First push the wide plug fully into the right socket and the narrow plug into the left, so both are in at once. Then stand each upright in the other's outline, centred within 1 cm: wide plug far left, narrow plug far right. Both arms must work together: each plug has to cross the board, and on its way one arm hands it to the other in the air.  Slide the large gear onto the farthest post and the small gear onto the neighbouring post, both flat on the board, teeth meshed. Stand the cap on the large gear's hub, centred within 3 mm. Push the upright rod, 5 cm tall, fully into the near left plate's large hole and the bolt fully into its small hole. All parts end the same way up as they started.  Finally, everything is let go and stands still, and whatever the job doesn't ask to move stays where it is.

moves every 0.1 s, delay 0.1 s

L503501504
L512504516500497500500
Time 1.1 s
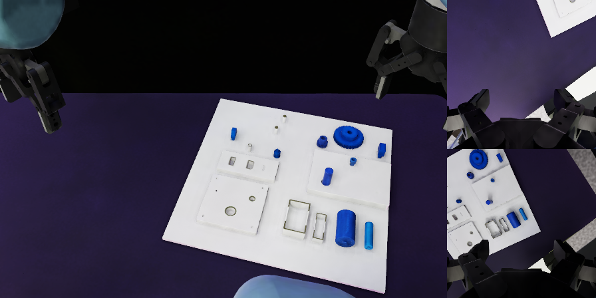C548 R562607359501600498575498434085 L438607358500600497575498434085

L526509532500495500500
L540516548500492500500
L553525559501490501500
L564536567501488501500
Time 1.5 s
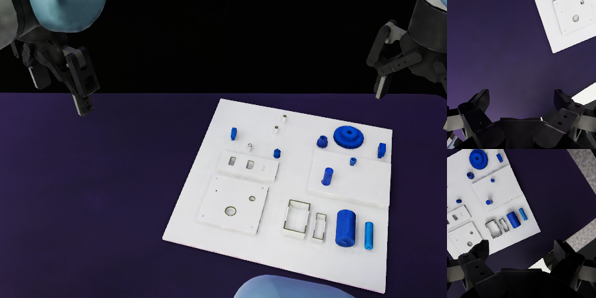C548 R562607359501600498575498434085 L447611371500600498579498439085

L573547569501487501500
L579557568500486500500
L581567562500486500500
L580574555500486500500
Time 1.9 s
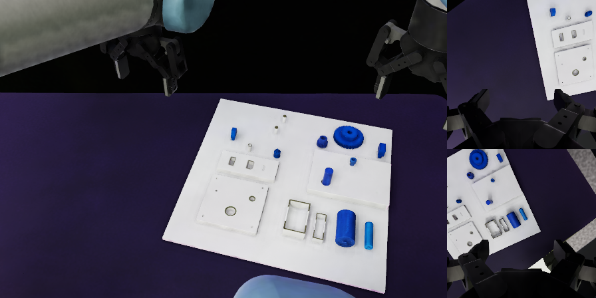C548 R562607359501600498575498434085 L472628397500600499588500453085

L575577545501487500500
L567574535501488500500
L555567524500490500500
L541554515500493501500
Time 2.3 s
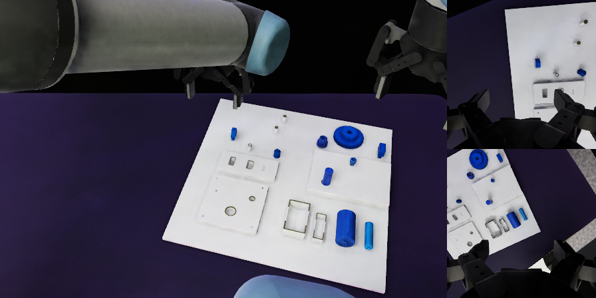C548 R562607359501600498575498434085 L498654415500600500595500468085

L525536508500495501500
L512517503
L503505500
L501502499
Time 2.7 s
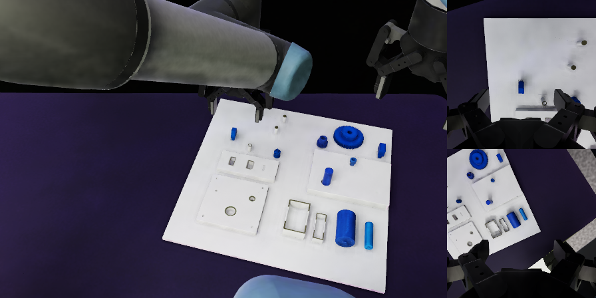C548 R562607359501600498575498434085 L506665418500600500597500474085

L500502498
L500502498
L500502498
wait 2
R502503505
R509512518500498500500
R517526537500497500500
R525542553500495500500
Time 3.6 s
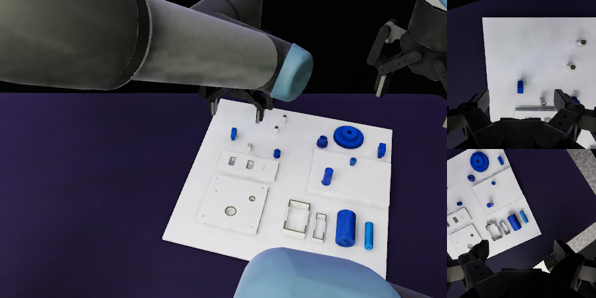C548 R564609363501600498576498435085 L507666418500600500597500474085

R529558563500494501500
R531571565500492501500
R529580563501492501500
R526585556501493501500
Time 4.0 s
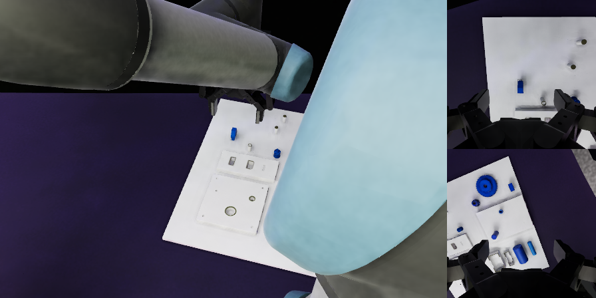C548 R573630386501600499581499441085 L507666418500600500597500474085

R521584546500494501500
R516577534500494501500
R511563523500495500500
R506541513500497500500
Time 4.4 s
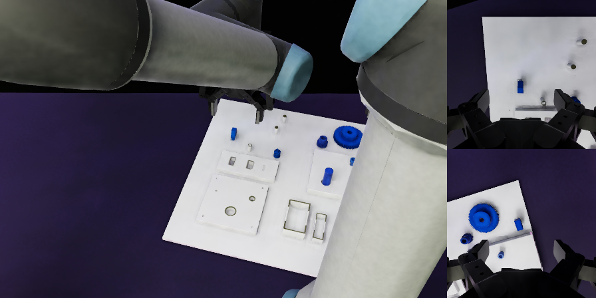C548 R580658403500600500585500448085 L507666418500600500597500474085

R502519505
R500506500
hold
hold
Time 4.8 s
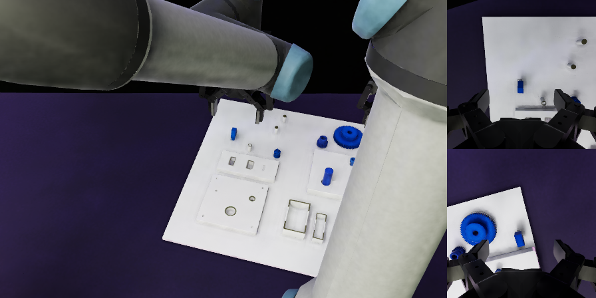C548 R581666405500600500586500449085 L507666418500600500597500474085

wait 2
R499503499500496500460 L500501500500500500460
R498504499500493500460 L499503499500500500460
R498505499500490500460 L499504499500500500460
R498505499500490500460 L499504499500500499460
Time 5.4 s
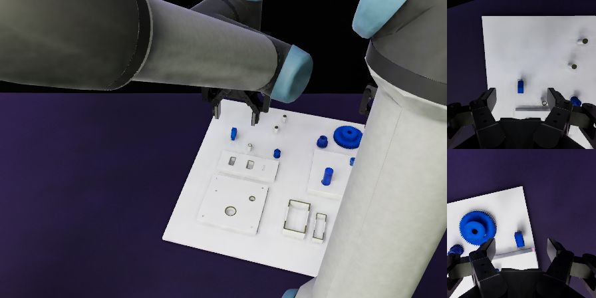C548 R581666405500600500589500454061 L506667418499600500597501474060

R498506498500490500475 L499504499500499499473
R497506498500490500485 L499505499500499499485
R497506498499490500500 L498505500
R497506499499490500500 L498505500
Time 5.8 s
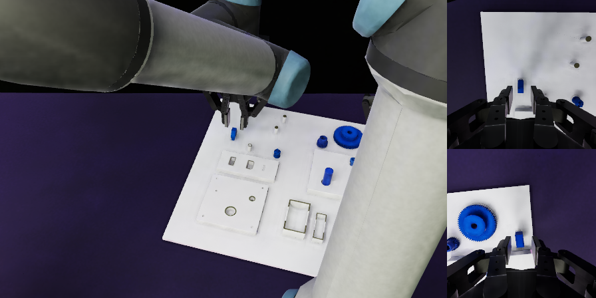C548 R580668405500600500594500465028 L506668417500600500597500475025

R498508499500492500500 L498506500
R499508500500494501500 L499507500
R499510499500497501500 L499509501
R499511499 L499510501
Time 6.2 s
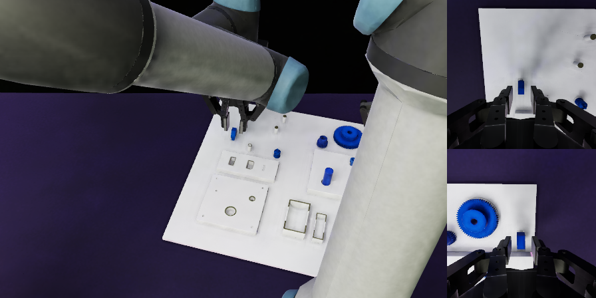C548 R580671405500600500597500475028 L506671417500600500597500475025

R499509499 L499507501
R500506500 L500505501
R500504500 L500503501
R500503500 L500502502
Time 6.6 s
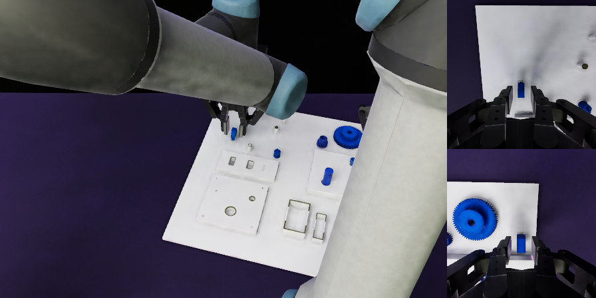C548 R580673404500600500597500475028 L506673416500600500597500475025

R500502499 L499500501
R499501499
R499500499 L500499501
R500499500500500500472 L500497502501499500475
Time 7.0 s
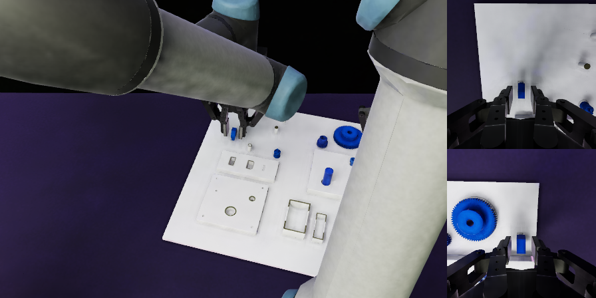C548 R580674404500600500597500475028 L506674416500600500597500475025

R500499500500500500472 L500497502500499500475
R500498500500500500473 L500497501500500500477
R500498500500500500488 L501497501500500499491
R500498500500500500489 L500498500501500500491
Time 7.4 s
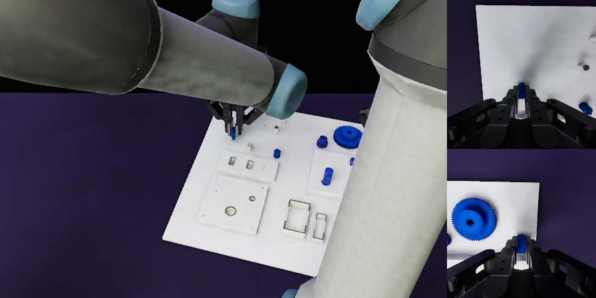C548 R580674404500600500597500475011 L506674417500600500597500475008

R500497501500500500489 L500498501501500500491
R500492501500500500489 L499493500
R500488501 L500489500
R500485500 L500485500
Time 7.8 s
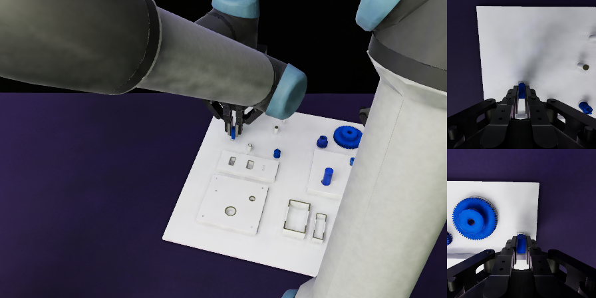C548 R580673404499600499597500475011 L505673417500600500597500475008

R500485500 L501484501
R500489501 L501489501
R500492501 L501494501
R501495501 L501498501
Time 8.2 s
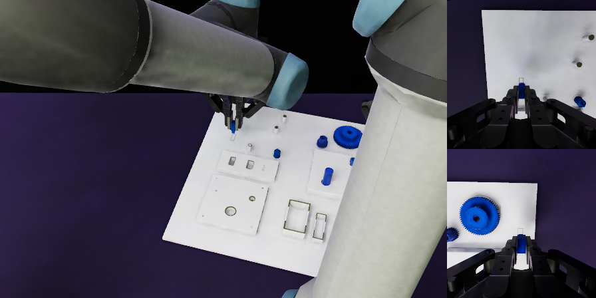C548 R580668404499600499597500475011 L505669417500600500597500475008

R500495500 L501498501
R500496501 L501498500
R500496501
R500496501
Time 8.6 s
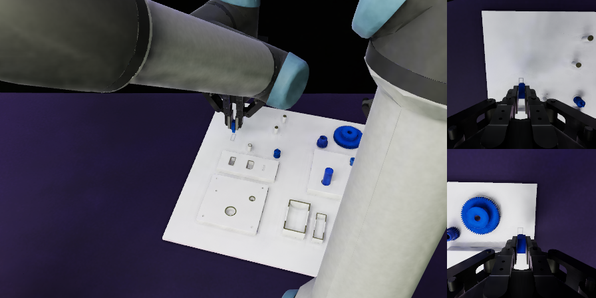C548 R580667404499600499597500475011 L506668417500600500597500475008

R500495501
R500495501
R500495501
R500496500
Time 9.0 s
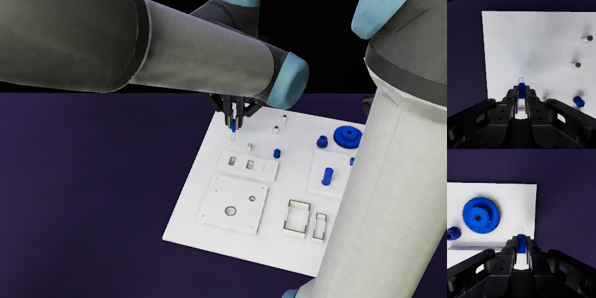C548 R580667404499600499597500475011 L506668417500600500597500475008

R500497500
R500498501
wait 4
L499501489
L497503464
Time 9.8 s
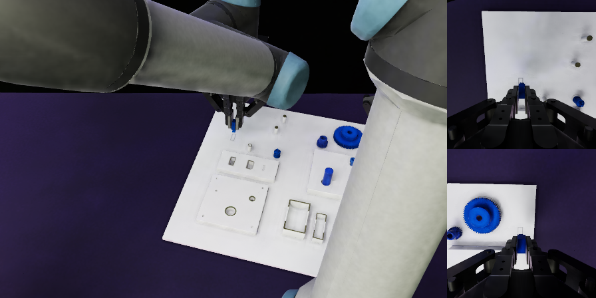C548 R580666404500600499597500475011 L506668416500600500597500475008

L494505441499501500491
L493505444
L496503470
L499501492
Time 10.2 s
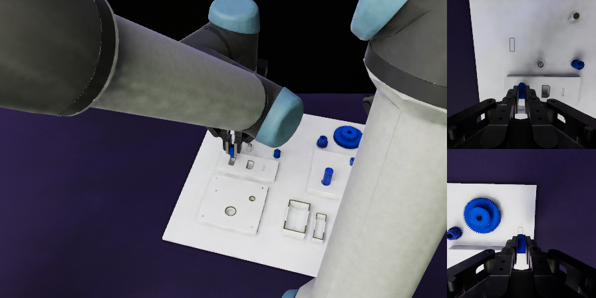C548 R580666404500600499597500475011 L504670399500600500597500474008

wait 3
L500501500
L500502499
L500503499
L499504499
L499504500
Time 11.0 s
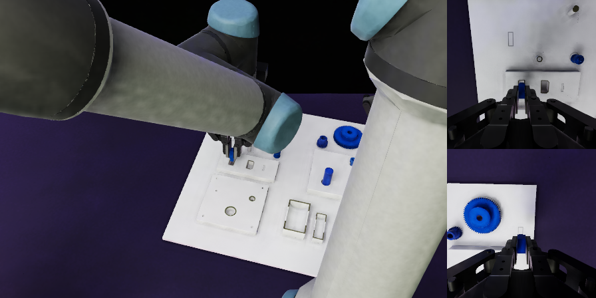C548 R580666404500600500597500475011 L504670398500600500597500474008

L499504499
L499504499
L499503500
L499504500
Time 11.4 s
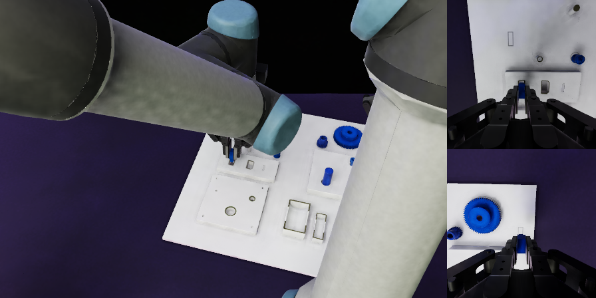C548 R580666404500600500597500475011 L504670398500600500597500474008

L500504500
L500503500
L499503500
L499503500
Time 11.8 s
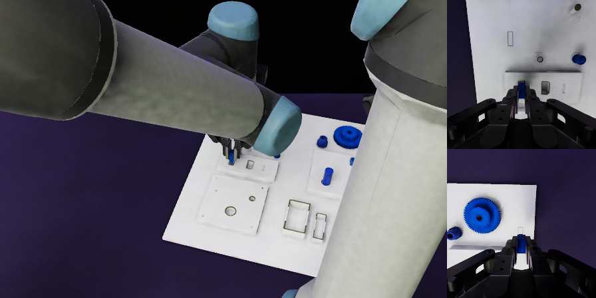C548 R580666404500600500597500475011 L504671398500600500597500474008

L500503500
L500502500
L499502500
L500502500
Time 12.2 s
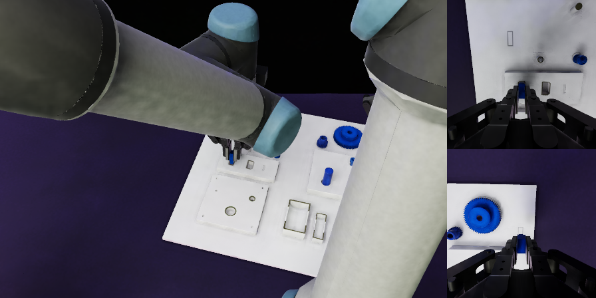C548 R580666404500600500597500475011 L504672398500600500597500474008

L500502500
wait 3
L500502500
L500503500
L500503500
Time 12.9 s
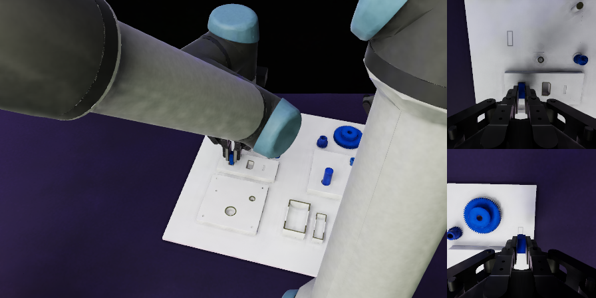C548 R580666404500600500597500475011 L504672398500600500597500474008

L500503500
hold
hold
L500500500500500500514
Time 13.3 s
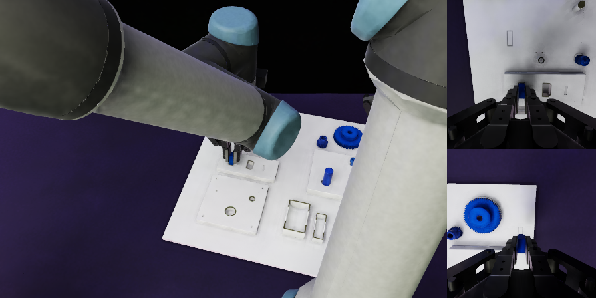C548 R580666404500600500597500475011 L504673398500600500597500474008

L500500500500500500513
L500500500500500500513
hold
hold
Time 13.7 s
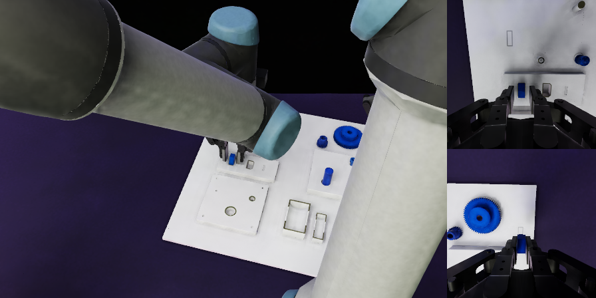C548 R580666404500600500597500475011 L504673398500600500597500474022

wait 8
L499495500
L499490500
L500486500500500500506
L501485501501500500506
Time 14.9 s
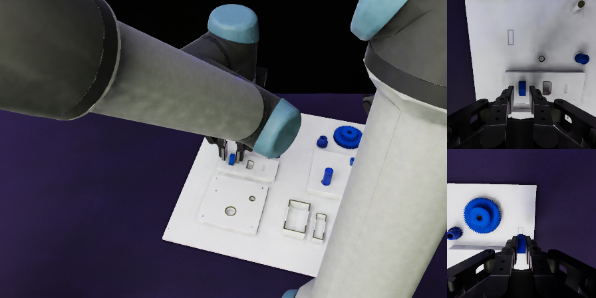C548 R580666404500600500597500475011 L504672398500600499597500474022

L501489502501500499505
L501492502
L502496501
L501496501
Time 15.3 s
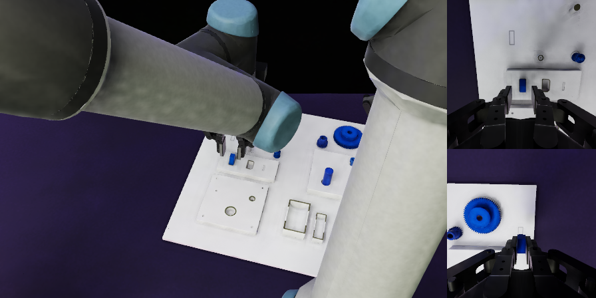C548 R580666404500600500597500475011 L504669398500600499597500474027

L501496501
L501496501
L501497501
hold
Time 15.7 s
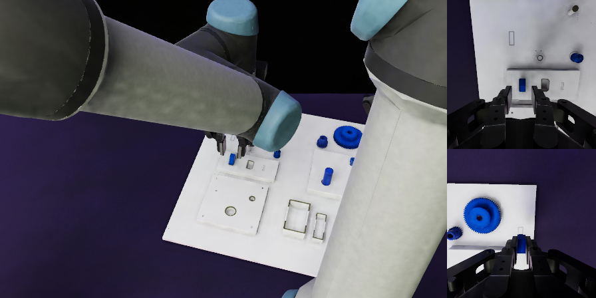C548 R580666404500600500597500475011 L504669398500600500597500474027

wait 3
L500500500500501499500
L498500501501503497500
L495499501503507493500
L492498501505511488500
L489496500507514485500
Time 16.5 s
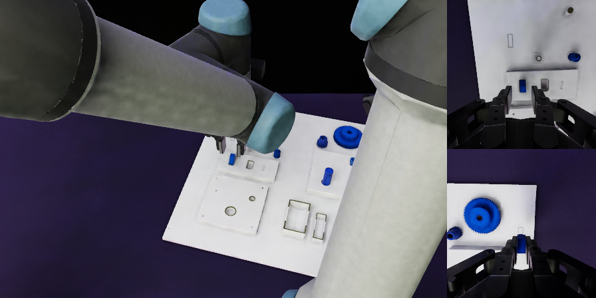C548 R580666404500600500597500475011 L504668399506600502595495469027

L486493499509516483500
L483489498512518482500
L481484495515520482500
L479480492518521483500
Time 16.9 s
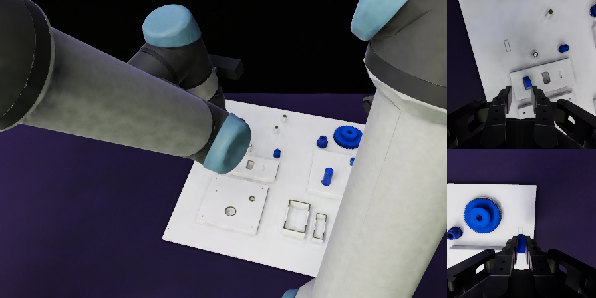C548 R580666404500600500597500475011 L499665398528595512584482448027

L478477489520521484500
L477476486522520486500
L477475484522518488500
L478476483521515490500
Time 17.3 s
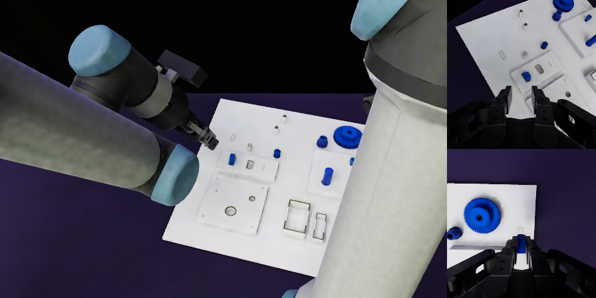C548 R580666404500600500597500475011 L492656394550583526564486424027

L481479484518513492500
L485484486514509495500
L490490490509506497500
L495496495504502499500
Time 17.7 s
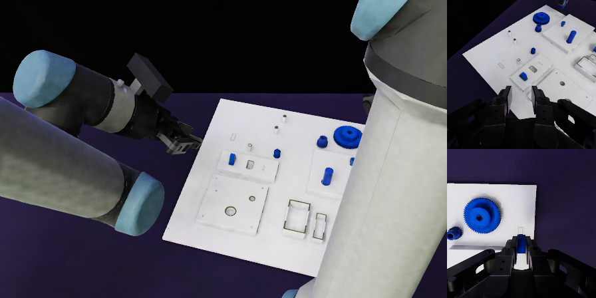C548 R580666404500600500597500475011 L486649389561572535551499414027

L498500498
hold
L499502499
L499502499
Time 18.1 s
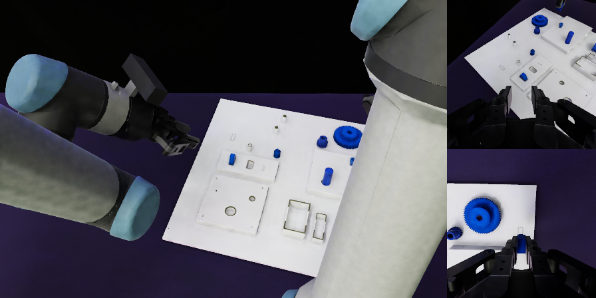C548 R580666404500600500597500475011 L485648388561571536550501413027

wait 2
R491500501
R466500505
R432500508
R402500506
R385500499
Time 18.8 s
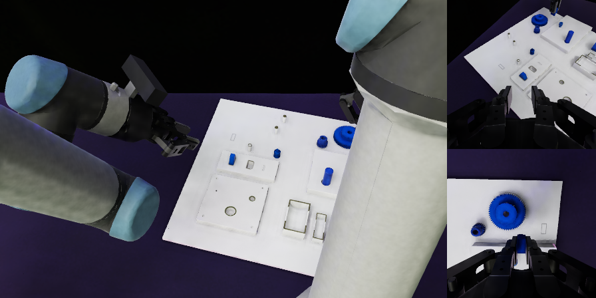C548 R564666406500600500597500475011 L485648388561571536550501413027

R380500490500501500490
R389500482
R409500479
R441500483
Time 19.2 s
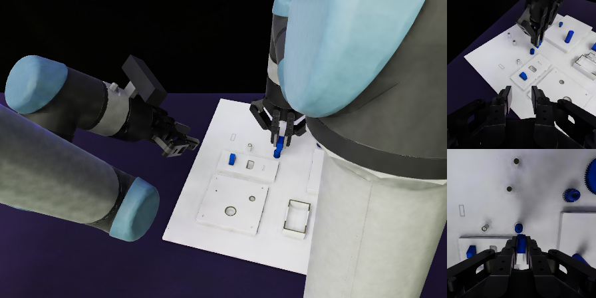C548 R524665400500600500597500474011 L485648388561571535550501413027

R473500491
R494500498
hold
hold
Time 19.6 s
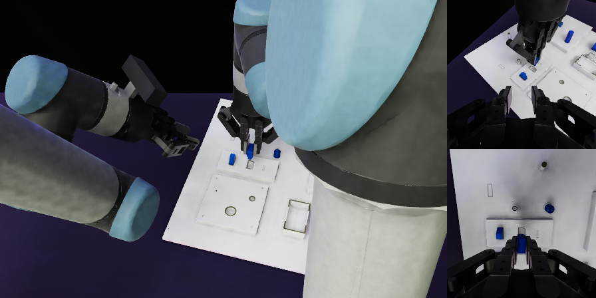C548 R513665396500600500597500474011 L485648388561571535550501413027

hold
R500503500
R500505500
R500505500
R501506499
R500507499
R500507499
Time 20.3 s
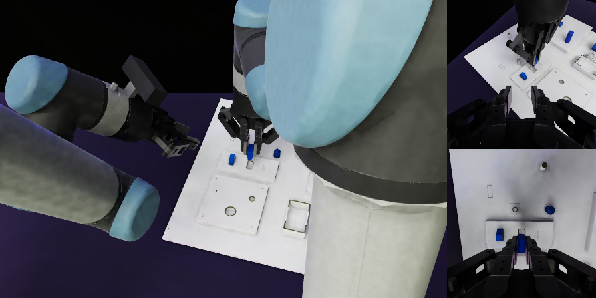C548 R513666397500600500597500474011 L485648388561571535550501413027

R500507499
R500507498
R500508498
R500506498
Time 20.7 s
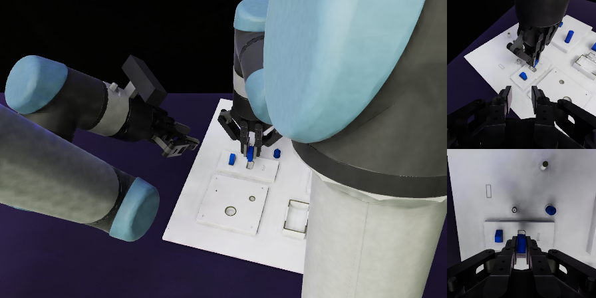C548 R513668397500600500597500474011 L485648388561571535550501413027

R500506499
R500506499
R500506499
R500506498
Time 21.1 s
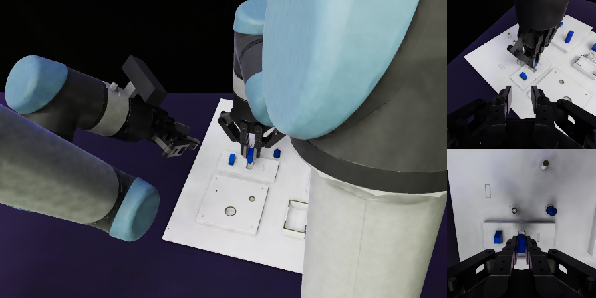C548 R513669397500600500597500474011 L485648388561571535550501413027

R500506498
R500506498
R500506498
R500505498
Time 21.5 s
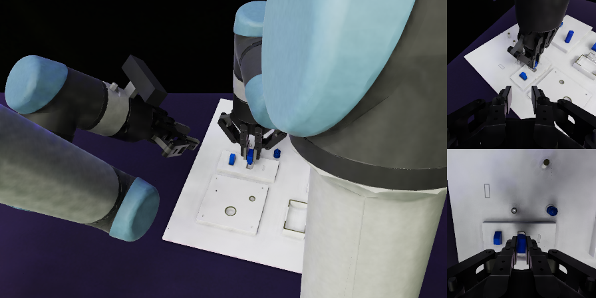C548 R513670397500600500597500474011 L485648388561571535550501413027

R500505498
R500504499
R500505499
R500505499
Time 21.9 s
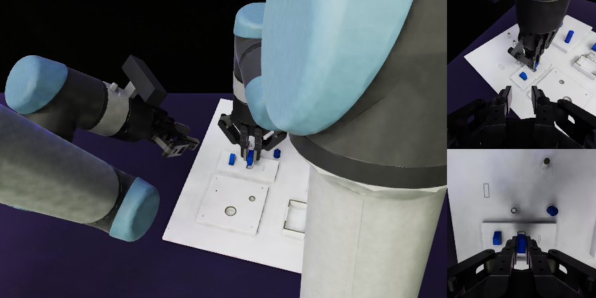C548 R513670396500600500597500474011 L485648388561571535550501413027

R500505499
R500504499
R500504498
R500505498
R500505499
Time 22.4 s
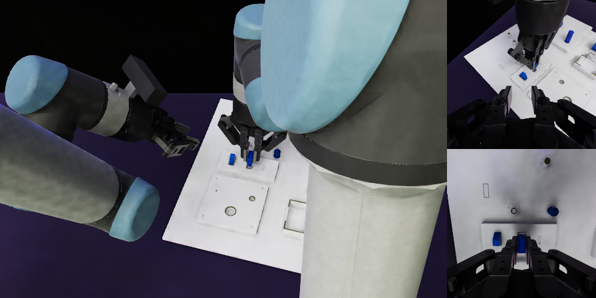C548 R513671396500600500597500474011 L485648388561571535550501413027

R500504499
R500503499
R500502499
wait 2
R500502500
R500503500
R500503500
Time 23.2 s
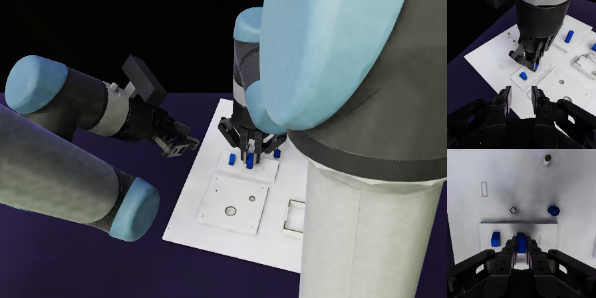C548 R513672396500600500597500474011 L485648388561571535550501413027

R500503500
R500502500
hold
R500501500500500499514
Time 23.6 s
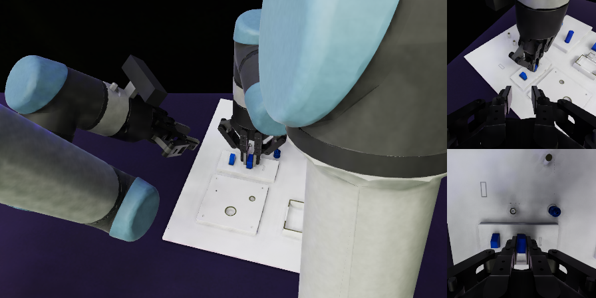C548 R513673396500600500597500474011 L485648388561571535550501413027

R500501500500500499511
R500500500500500499511
hold
hold
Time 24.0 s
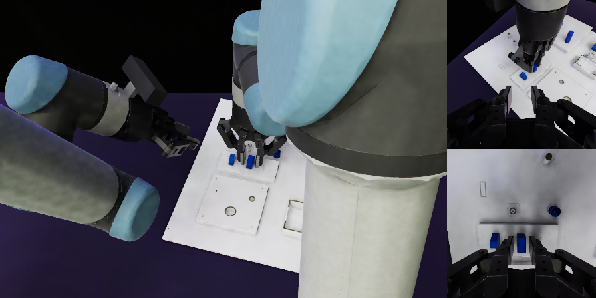C548 R513673396500600500597499474022 L485648388561571535550501413027

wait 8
R500500501
R501500502
R501500503
R501501503
R501502503
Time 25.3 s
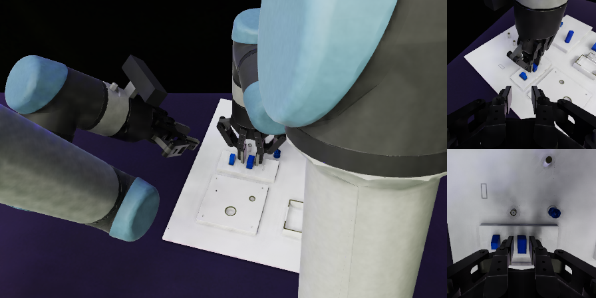C548 R513673397501600500597499474022 L485648388561571535550501413027

R502502502
R502502501
R502502502
R502502502
